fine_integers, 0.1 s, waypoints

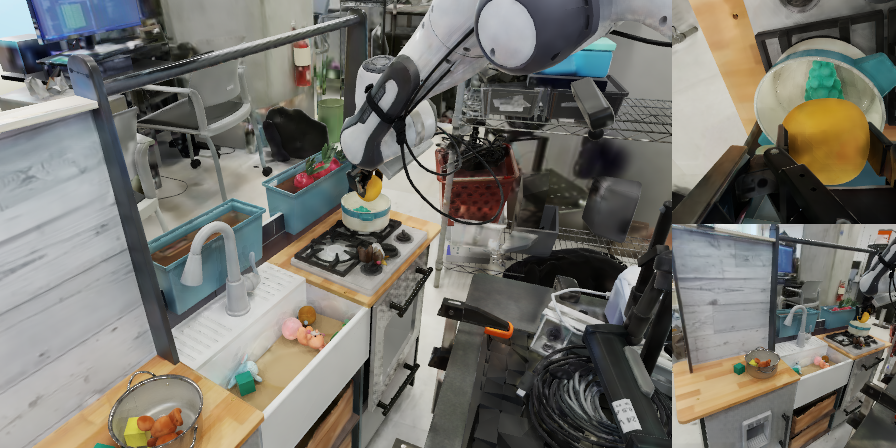R 635 -499 147, 16 -39 -91, 37 88 -31, 55. Camera 279 464 635, 36 -79 -50, -91 -42 0
63477,-49882,14734,4986,28154,-5264,5497

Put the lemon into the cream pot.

63729,-53811,13863,2979,28181,-5368,1453
